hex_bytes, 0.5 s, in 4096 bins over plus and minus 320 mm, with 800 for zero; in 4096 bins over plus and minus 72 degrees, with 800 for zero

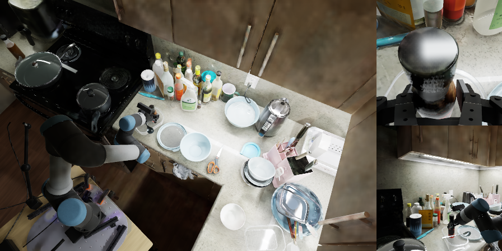R -198 1301 736, 38 70 60, 85 0 -53, 40. Camera 1392, 1 89 45, 100 -1 0

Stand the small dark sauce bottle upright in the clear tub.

8018007FB7FC8067FE19C
